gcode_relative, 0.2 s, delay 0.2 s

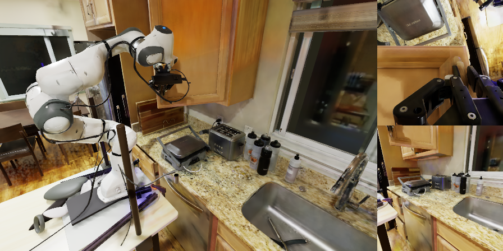R 268 -24 833, 19 45 -87, -92 40 1, 15. Camera -226 -831 1089, 58 69 -44, 76 -65 0

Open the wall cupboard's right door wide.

G91 G1 X0.0 Y0.0 Z0.0 A0.0 B0.0 C-0.2 S3.6
